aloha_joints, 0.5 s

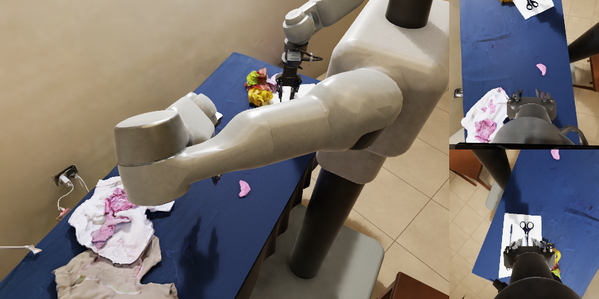R joints 26 17 -89 124 -5 -29 -63, 290 -268 85, -1 -1 -100, 90 44 -1, 32. L joints -40 -36 102 -116 -33 41 36, 329 196 101, -2 -12 -99, -100 8 1, 50. Camera -29 694 935, 34 -56 -75, -85 -52 0
[-0.691, -0.627, 1.782, -2.028, -0.584, 0.724, 0.637, 0.56, 0.454, 0.288, -1.546, 2.168, -0.091, -0.501, -1.104, 0.36]

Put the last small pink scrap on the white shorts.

[-0.702, -0.864, 1.975, -2.224, -1.674, 0.653, -0.438, 0.56, 0.454, 0.288, -1.546, 2.168, -0.091, -0.501, -1.104, 0.37]
